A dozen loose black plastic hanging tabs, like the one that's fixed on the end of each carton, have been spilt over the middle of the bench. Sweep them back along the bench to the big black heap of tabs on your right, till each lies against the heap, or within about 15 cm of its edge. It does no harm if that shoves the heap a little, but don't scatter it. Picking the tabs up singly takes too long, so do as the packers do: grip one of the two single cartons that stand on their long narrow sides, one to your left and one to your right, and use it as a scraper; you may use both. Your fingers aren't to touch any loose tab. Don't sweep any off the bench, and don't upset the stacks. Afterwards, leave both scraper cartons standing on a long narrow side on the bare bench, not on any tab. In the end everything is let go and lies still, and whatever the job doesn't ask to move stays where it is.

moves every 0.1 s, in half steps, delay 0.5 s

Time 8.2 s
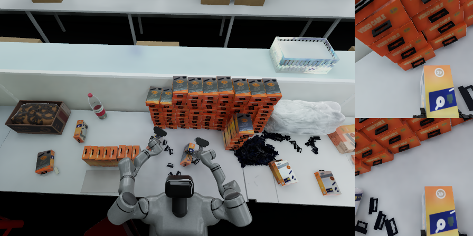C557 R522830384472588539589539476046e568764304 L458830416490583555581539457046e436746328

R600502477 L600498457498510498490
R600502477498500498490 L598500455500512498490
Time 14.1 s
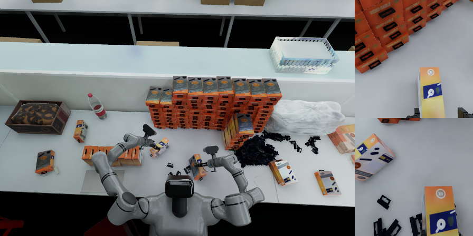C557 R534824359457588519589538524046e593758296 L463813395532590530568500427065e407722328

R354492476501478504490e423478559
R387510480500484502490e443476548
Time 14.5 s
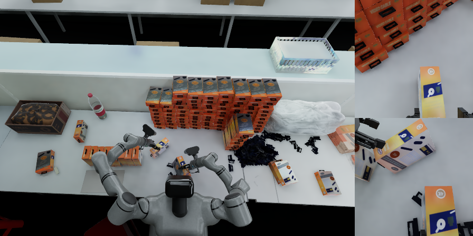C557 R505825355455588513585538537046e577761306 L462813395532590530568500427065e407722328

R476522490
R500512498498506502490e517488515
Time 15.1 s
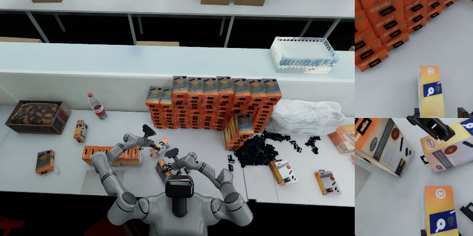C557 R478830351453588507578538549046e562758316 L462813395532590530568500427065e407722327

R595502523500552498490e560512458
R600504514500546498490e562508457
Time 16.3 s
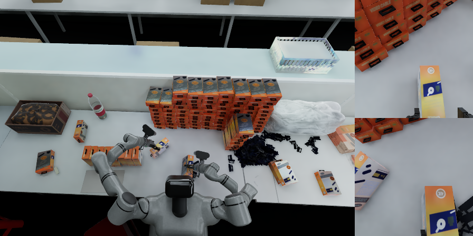C557 R523830359467588535592538490046e591759296 L462813395532590530568500427065e407722327

R604500501498490500490e542452483
R604500505498490500490e531460489
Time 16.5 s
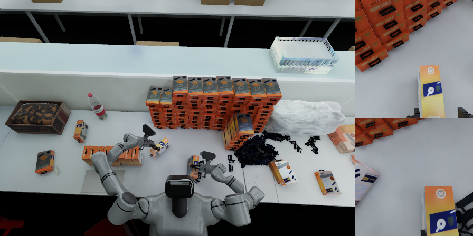C557 R533830359468588535592538490046e597756292 L462813395532590530568500427065e407722327

R600502506498488500490
R601500512498488498490
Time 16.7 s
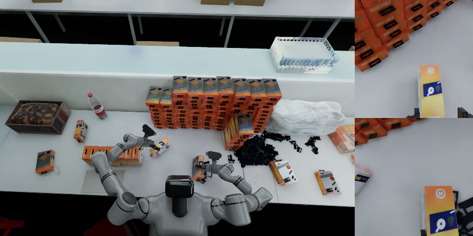C557 R543830359466588534592538494046e604750290 L462813395532590530568500427065e407722327

R602500516496488499490
R592500515496488501490
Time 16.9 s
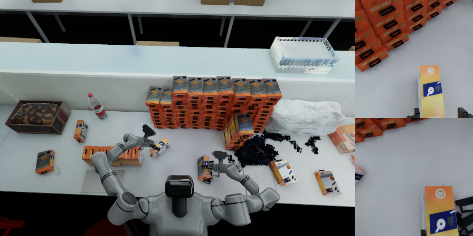C557 R553830359465588532593537499046e609745288 L462813395532590530568500427065e407722327

R584500517498490500490
R572500518498490500490
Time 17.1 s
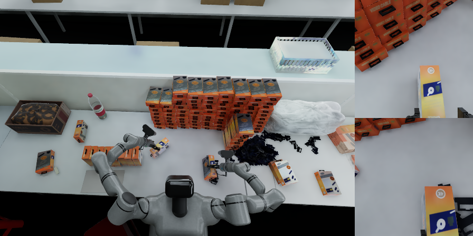C557 R563830360463588530593537505046e612741287 L462813395532590530568500427065e407722327

R564500520498490500490
R546500519500492500490
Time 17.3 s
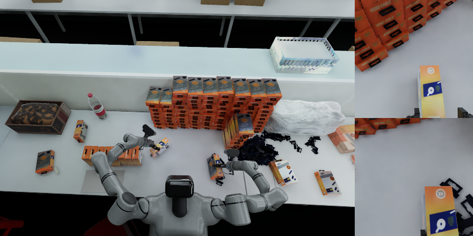C557 R573830361462588528592537510046e614738289 L462813395532590530568500427065e407722327

R535500516
R514500512
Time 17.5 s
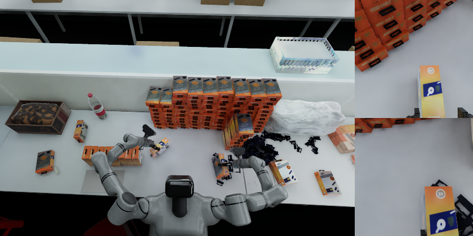C557 R583830363461588526592537514046e614737292 L462813395532590530568500427065e407722327

R501500508
R494500503
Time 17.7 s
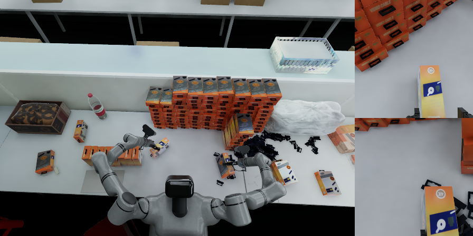C557 R591830364460589523591537518047e612736297 L462813395532590530568500427065e407722327

R494500503
R494500503
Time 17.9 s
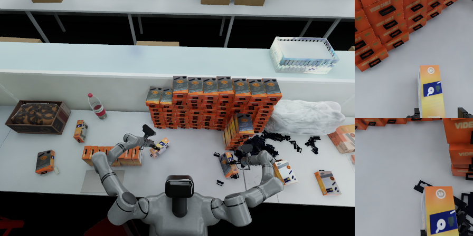C557 R596830366460589522591536521046e611736302 L462813395532590530568500427065e407722327

R492500503
R494500503
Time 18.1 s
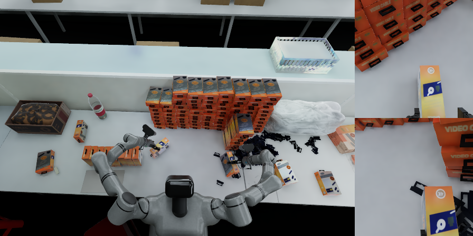C557 R598830366460589522591536520046e610736304 L462813395532590530568500427065e407722327

R494500503
R494500501
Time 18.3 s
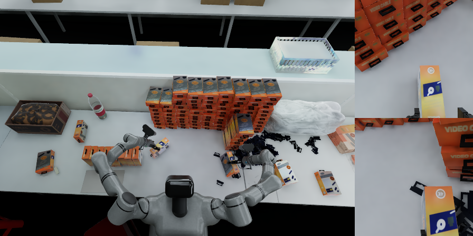C557 R598830366460589522591536520046e610736304 L462813395532590530568500427065e407722327

R494500501
R483478507
R472454513500504502490
R440458528500526502490
R415478538500546502490
R393490538502546502490
R395496542502546500490
R409510539504534501490
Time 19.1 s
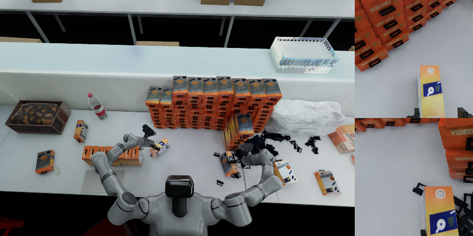C557 R595828367459589523591537519046e611735302 L462813395532590530568500427065e407722327

R421522535506524501490e465546520
R454530516502514500490e469542509
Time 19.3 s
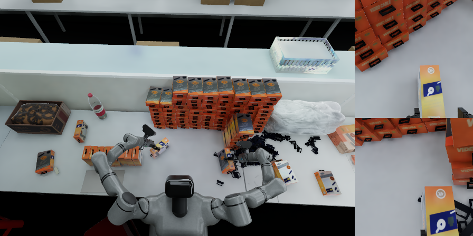C557 R588824371463589528593538505046e613734299 L462813395532590530568500427065e407722327

R474530502
R507520495500502500490
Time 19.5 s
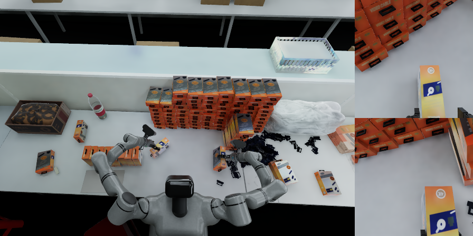C557 R578824375468589534591538485046e613734297 L462813395532590530568500427065e407722327

R523508490500504500490
R549502480498510500490
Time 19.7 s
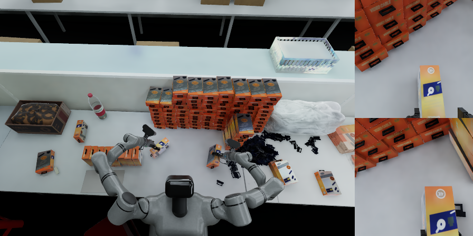C557 R570825379473588539588539474046e611737299 L462813395532590530568500427065e407722327

R574500471498514500490
R578500469500512500490
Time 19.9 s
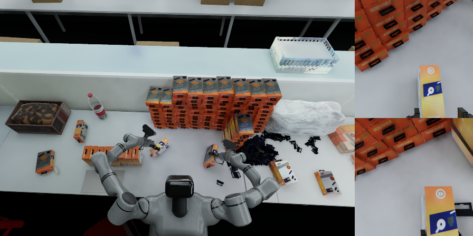C557 R566829381474588541588539472046e609741300 L462813395532590530568500427065e407722327

R570500470500510500490
R553500475498508500490
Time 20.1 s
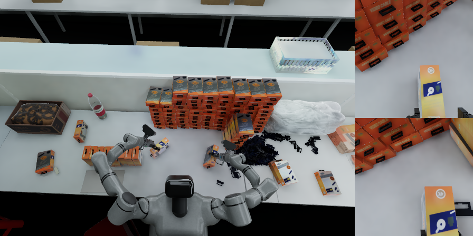C557 R566830380475587541587539471046e608742299 L462813395532590530568500427065e407722327

R545500480
R526500488
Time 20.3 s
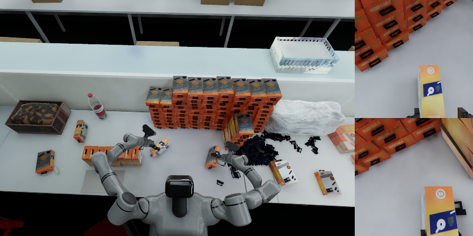C557 R572830378476587542586539468046e610741296 L462813395532590530568500427065e407722327

R511500494e498504490
hold
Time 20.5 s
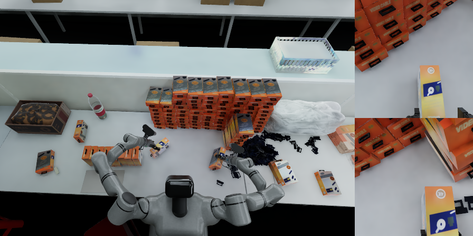C557 R579830375478587543585539465046e612739292 L462813395532590530568500427065e407722327

hold
hold
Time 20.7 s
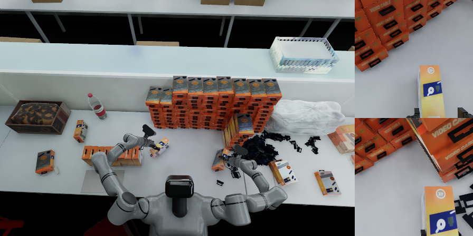C557 R584830373478587543585539464046e614738289 L462813395532590530568500427065e407722327

hold
R494478487500496500490
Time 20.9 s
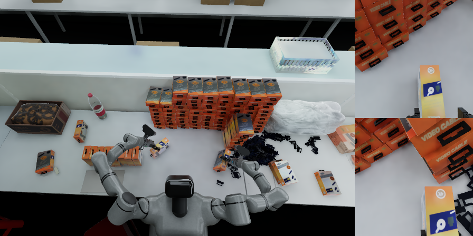C557 R586830372479588543584539463046e614738288 L462813395532590530568500427065e407722327

R490456473500490500490
R488462451500470500490
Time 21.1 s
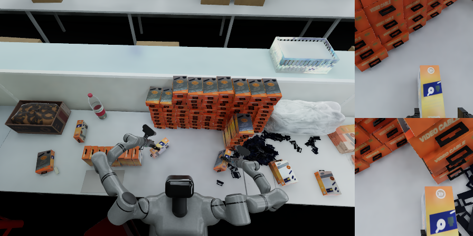C557 R587830372479588543584539463046e614738287 L462813395532590530568500427065e407722327

R482480428500452500490
R476492417498448500490
R475496421498448500490
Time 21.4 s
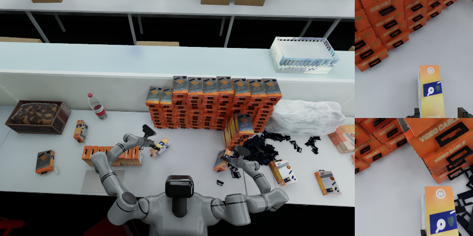C557 R586830372479588543584539463046e614738287 L462813395532590530568500427065e407722327

R475498421498448502490
R474498419498448502490
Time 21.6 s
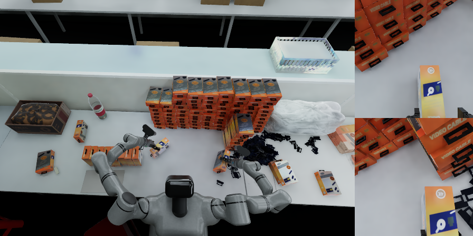C557 R584825368475587542587539470046e616735284 L462813395532590530568500427065e407722327

R472498417498448500490
R470498418498448500490
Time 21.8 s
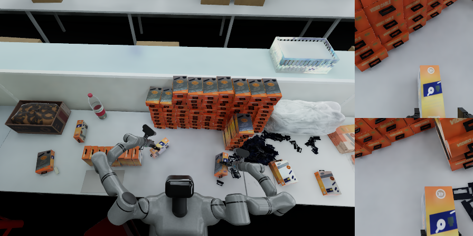C557 R581824360468588536592539488046e618732281 L462813395532590530568500427065e407722327

R471508424498452500490e495510495
R474518431498458500490e493518497
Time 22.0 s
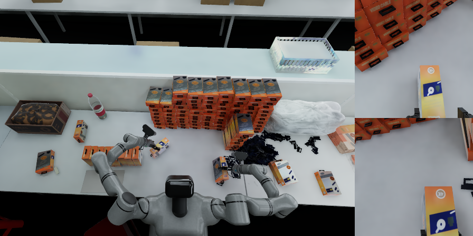C557 R578824352461588528592538508046e618731279 L462813395532590530568500427065e407722327

R481528459498474500490
R491536481498490500490
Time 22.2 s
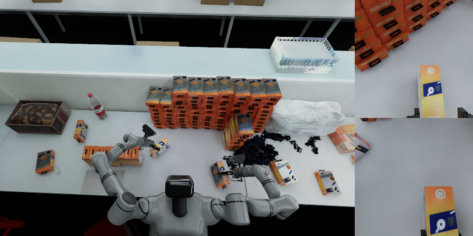C557 R575824343456587520588539526046e619730278 L462813395532590530568500427065e407722327

R503524504
R510510509
